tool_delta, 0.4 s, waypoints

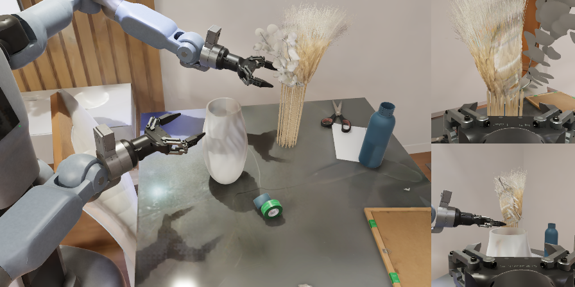R -66 565 760, 78 0 62, 62 0 -78, 103. L 178 579 997, 91 17 -39, -39 -1 -92, 102. Camera 816, -1 64 77, 100 2 0

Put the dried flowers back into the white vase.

R500500500500500500501 L506495564501499500501
